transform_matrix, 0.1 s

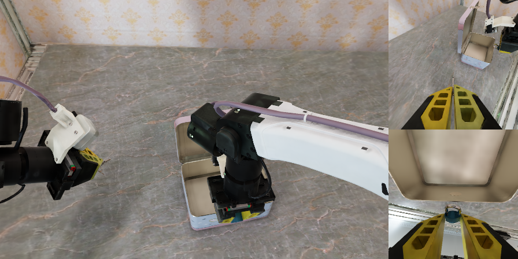R 182 -66 90, -12 1 -99, 28 -96 -4, 23. L 231 193 170, 50 -60 -62, -77 -64 0, 0. Camera -98 -19 697, 62 6 -78, 7 -100 -2
right matrix: 0.953 0.278 -0.121 0.182 0.281 -0.960 0.008 -0.066 -0.114 -0.041 -0.993 0.090; gripper: 0.023
left matrix: 0.402 -0.768 0.498 0.231 -0.478 -0.640 -0.601 0.193 0.781 0.004 -0.624 0.170; gripper: 0.000

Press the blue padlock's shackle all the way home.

right matrix: 0.951 0.282 -0.122 0.182 0.285 -0.959 0.003 -0.067 -0.116 -0.037 -0.993 0.085; gripper: 0.000
left matrix: 0.403 -0.768 0.498 0.231 -0.478 -0.641 -0.601 0.193 0.781 0.004 -0.625 0.170
